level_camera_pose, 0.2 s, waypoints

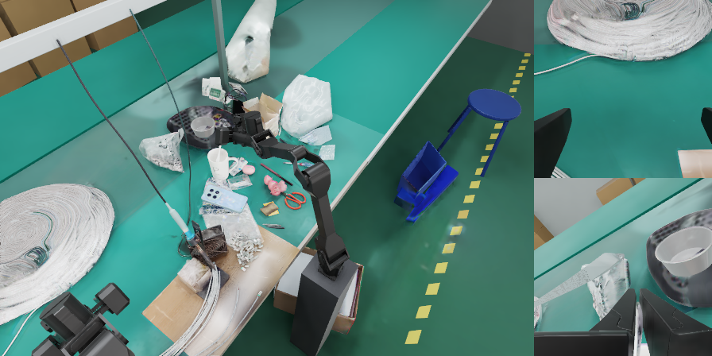R -172 858 981, -79 24 56, 60 50 63, 2. L -421 778 266, -61 64 47, 61 0 79, 86. Camera 1052, 0 75 66, 100 0 0
R457715495421524556560550563002 L395695317439564547561500579086

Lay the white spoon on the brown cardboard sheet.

R458700491420524555560545566000
